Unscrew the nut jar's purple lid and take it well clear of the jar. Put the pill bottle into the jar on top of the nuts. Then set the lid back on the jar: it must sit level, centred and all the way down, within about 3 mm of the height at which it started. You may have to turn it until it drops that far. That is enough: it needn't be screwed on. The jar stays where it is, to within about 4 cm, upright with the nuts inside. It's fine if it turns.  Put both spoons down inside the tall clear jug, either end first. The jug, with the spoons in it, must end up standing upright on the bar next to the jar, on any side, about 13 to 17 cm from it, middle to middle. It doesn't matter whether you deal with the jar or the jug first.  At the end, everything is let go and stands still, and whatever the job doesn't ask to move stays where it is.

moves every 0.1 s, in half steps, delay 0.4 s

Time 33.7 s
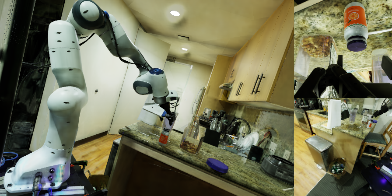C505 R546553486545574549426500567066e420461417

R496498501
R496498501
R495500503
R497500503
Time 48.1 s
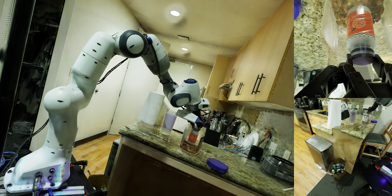C505 R598550500549574545432500574039e469470421

R498500499499500502510
R498500499499500502510
R498500499499500502505
R496504499
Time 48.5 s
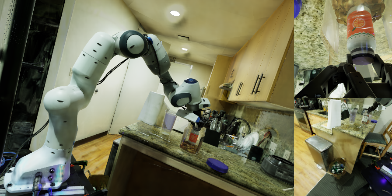C505 R598550500549574545432500574039e469470421

R494504498
R494506498
R494504498
R497504497
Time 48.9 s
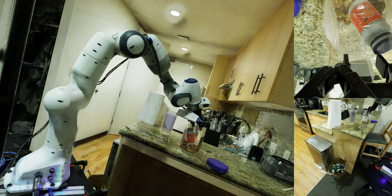C505 R599549500550574545432500574049e469470421

R497502497
hold
hold
hold
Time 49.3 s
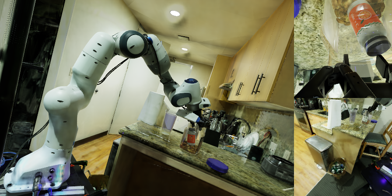C505 R598550500549574545432500574049e469470421

R496462493
R491424489
R491406448511508511487
R491402404523514523487
R497422360532518534489
R503444335539518540500
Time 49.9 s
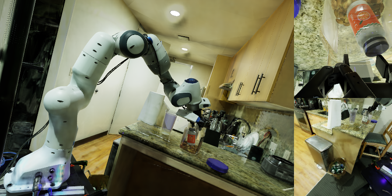C505 R598548500548575546432500573049e467469420

R517488337548522546500
R534526345553524550500
R552576377553524550500
R569612407553522550500
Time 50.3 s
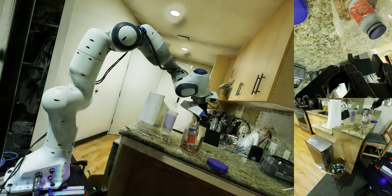C505 R597535484541574553441477578036e462467416

R583638431551522547500
R592648444551522547500
R596650445551524547500
R597646441551524549500
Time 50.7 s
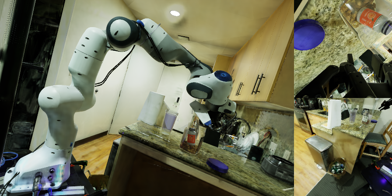C505 R601541461530568567462444574036e467469408

R598644438551526549500
R599642434551526549500
R577600453536518535500
R555560473521512520500
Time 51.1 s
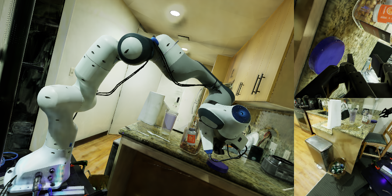C505 R610564453523556580486421560036e485482399

R536522491510506509500
R522498502503504505500
R515490504
R510498503
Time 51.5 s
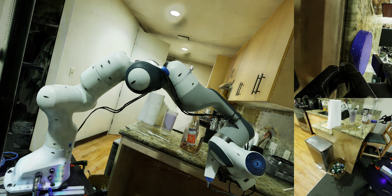C505 R620582444521543588508410542036e498498392

R504506501
R501512498
R500514494
R500512494
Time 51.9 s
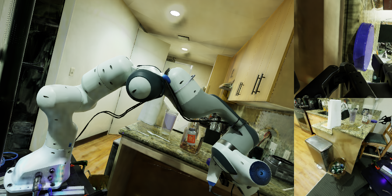C505 R623580445521541588509409540036e500503391

R502510494
R501504498
hold
hold
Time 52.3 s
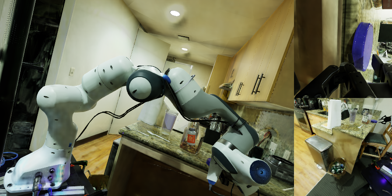C505 R623581445521542588510409541036e500503391

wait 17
R501504511
R504506518
R504508522
R506510524
R506512522
R507512521
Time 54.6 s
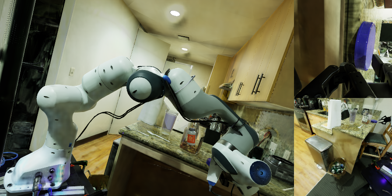C505 R623582445522543588510410541036e501503392

R506510514
R507510512
R509510513
R509508511
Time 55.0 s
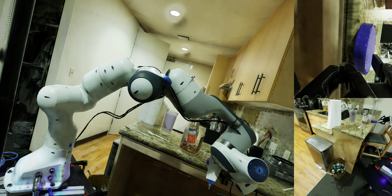C505 R623583448521543588510410542036e501503393

R510508509
R509506506
R509504505
R510502503
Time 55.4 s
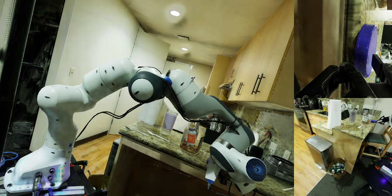C505 R623584450521544587510410543036e501504394

R510502503
R510502503
R507500504
R505498504
R501496502
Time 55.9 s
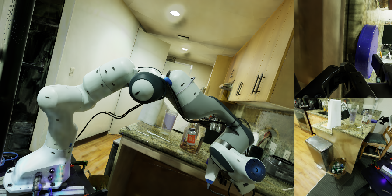C505 R623584450521544587510410543036e502504394

R499496502
R498496499
R498496499
hold
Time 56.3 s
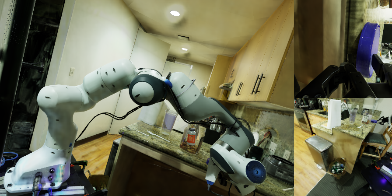C505 R624585451521543588510410542036e502505394

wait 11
R496500501500500500464
R496500499500500500464
R496500499500500500466
R496502499500500500476
